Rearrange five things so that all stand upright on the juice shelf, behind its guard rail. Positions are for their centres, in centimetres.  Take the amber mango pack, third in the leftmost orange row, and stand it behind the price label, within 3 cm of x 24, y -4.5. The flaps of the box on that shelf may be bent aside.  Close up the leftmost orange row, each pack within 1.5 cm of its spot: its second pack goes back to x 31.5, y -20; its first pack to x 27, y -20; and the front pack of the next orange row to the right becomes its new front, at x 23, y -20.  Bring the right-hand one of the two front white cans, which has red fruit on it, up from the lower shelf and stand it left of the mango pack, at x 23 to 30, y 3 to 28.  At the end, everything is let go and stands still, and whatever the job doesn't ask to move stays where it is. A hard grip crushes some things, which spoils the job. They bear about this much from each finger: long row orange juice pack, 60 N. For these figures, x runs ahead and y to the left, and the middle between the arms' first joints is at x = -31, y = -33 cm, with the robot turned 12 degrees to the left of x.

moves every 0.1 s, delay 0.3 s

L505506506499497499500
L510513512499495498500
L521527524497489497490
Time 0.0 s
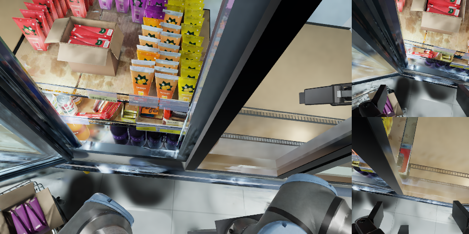C562 R581588309496588547599498512088 L420586314492588546599501516087

L528537532496486496490
L537545541494482494482
L538547543494481494492
L539548544494480494484
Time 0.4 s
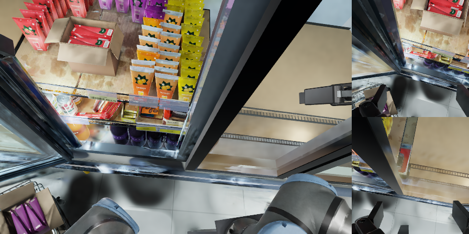C562 R581588309496588547599498512088 L425592319490589543597499524082

L538549543495481494492
L540550545494480494484
L542549547494479494491
L544545549494477494483
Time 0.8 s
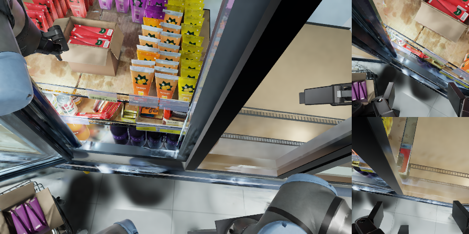C562 R581588309496588547599498512088 L439610335488593534588495547065

L543541549494477493491
L543535549494477493485
L543532548493478493493
L544526548493477493488
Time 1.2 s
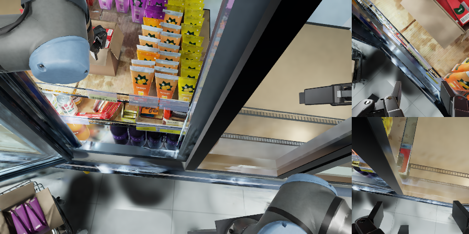C562 R581588309496588547599498512088 L455627352487597523571493570049

L544522549493477493494
L547519551493475492494
L549518553493474492500
L543521547494478493500
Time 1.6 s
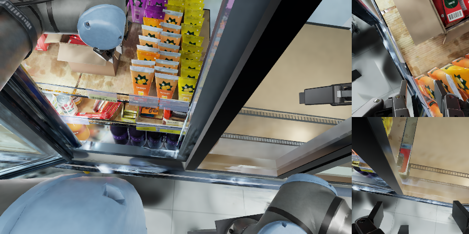C562 R581588309496588547599498512088 L471638370491599511547494588035

L535524539495484495500
L521524524497492497490
L513523515499497499490
L504514505500500500491
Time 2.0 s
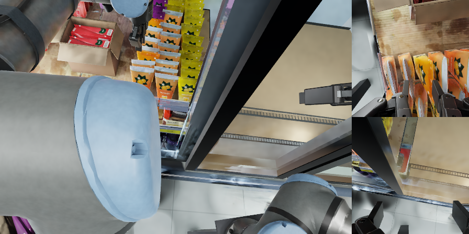C562 R581588309496588547599498512088 L487645389499600502518499598031

L502507502
hold
hold
L500511497
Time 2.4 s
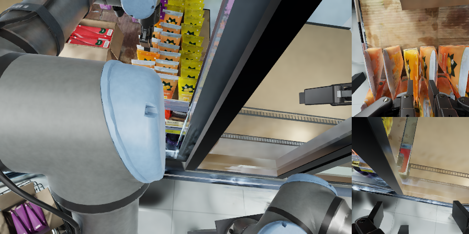C562 R581588309496588547599498512088 L492652394500600500514500599022

L501522493500499500500
L501529494
L501528497
L500518500500500500478
L500508499500500500478
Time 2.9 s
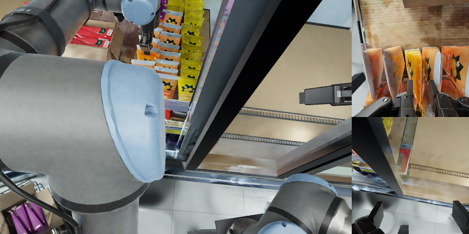C562 R581588309496588547599498512088 L492657392500600500513500599022

L500501500500500500479
L500500500500500500488
L500500500500500500488
L500500500500500500488
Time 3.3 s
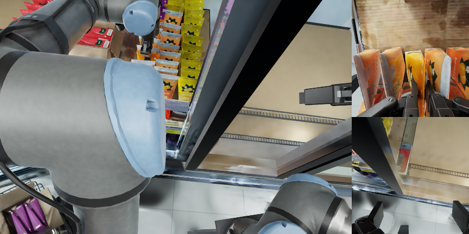C562 R581588309496588547599498512088 L492662392500600500513500599012

L499488500
L498476501
L494461501
L490455502
L478457500
L469462499502501500490
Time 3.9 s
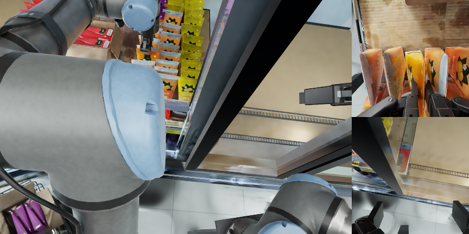C562 R581588309496588547599498512088 L491657392500600500513500599012

L460468496
L457469496503502500490
L463476496
L472481497
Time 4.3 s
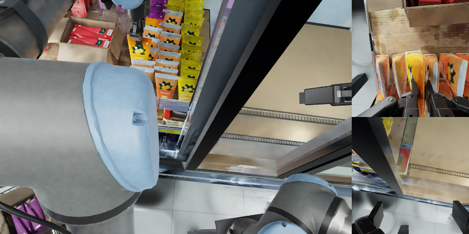C562 R581588309496588547599498512088 L483643392500600501513499599012

L487490498
L494494500
L500497500
L500498500
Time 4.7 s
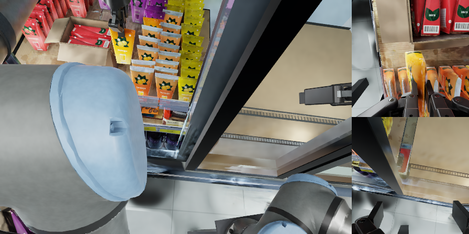C562 R581588309496588547599498512088 L471635391500600502515498599011

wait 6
L498502489502501500490
L496505478504501500490
L494510463506500500490
L492514457506500500490
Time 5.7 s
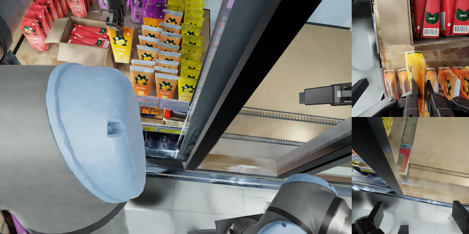C562 R581588309496588547599498512088 L470635390500600503515497599011

L490525461505500499490
L489533470504500499490
L488540483
L488540489500500501490
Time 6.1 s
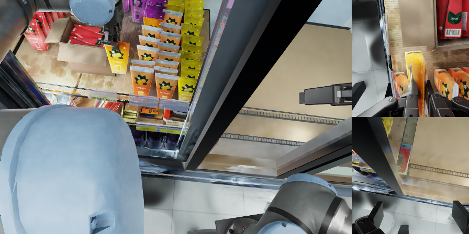C562 R581588309496588547599498512088 L468639377500600510515490598011

L481533498497500501490
L476527501494500501490
L472519505492500500490
L475516505492500500490
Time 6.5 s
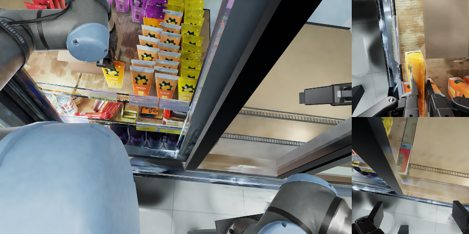C562 R581588309496588547599498512088 L463652371501599512515488598011

L483513504494500500490
L491512503495500501490
L498508502497500500514
L499504501499500500510
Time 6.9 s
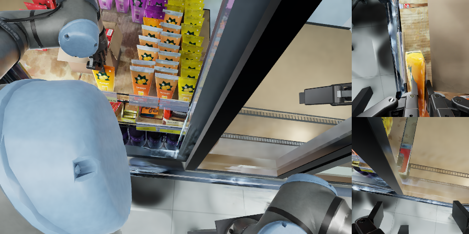C562 R581588309496588547599498512088 L454659372500600503515497599011

L500502500500500500511
hold
hold
hold
